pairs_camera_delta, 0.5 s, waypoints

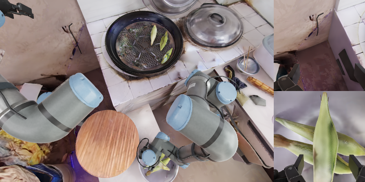R 143 506 978, 26 49 83, 53 -79 31, 75. L -542 -356 649, -4 -15 99, 100 -3 3, 88. Camera 1221, 0 -37 -93

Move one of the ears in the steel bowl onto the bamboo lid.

R: position x=+5 y=+11 z=+17 rotation rx=-0.2 ry=+0.0 rz=+0.1 grip=-1
